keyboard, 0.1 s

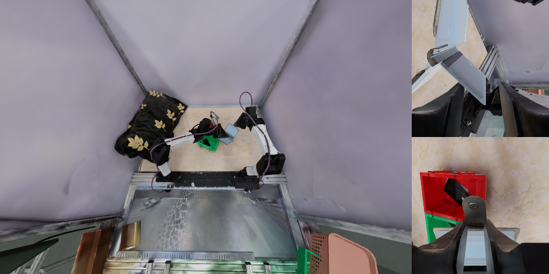R 211 743 526, -16 74 65, 80 48 -36, 20. L 119 743 422, 92 32 21, 38 -85 -37, 40. Camera 972, -3 87 49, 100 4 0

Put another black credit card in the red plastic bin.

R> x20 L> d4 r5 w2
